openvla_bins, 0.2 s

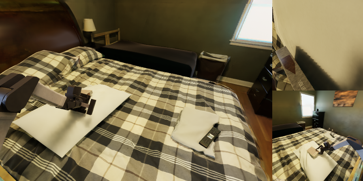R -387 64 890, -3 5 100, -28 96 -6, 65. Camera 728, 5 -84 -54

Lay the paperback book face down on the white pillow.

128 135 120 119 125 131 237
